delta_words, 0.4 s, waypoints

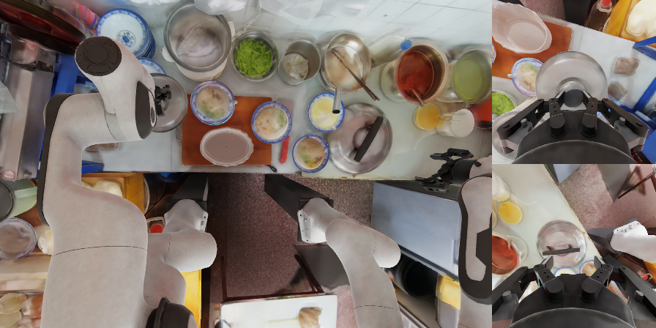R 691 619 -81, 0 100 -1, -59 -1 -80, 85. L -186 721 135, -1 100 -2, -98 -1 -21, 38. Camera 969, 14 99 -9, 99 -14 0

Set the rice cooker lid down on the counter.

R right 0 tipaway 0 L left 85 down 43 near 136 tipaway 1 ccw 6 close 38
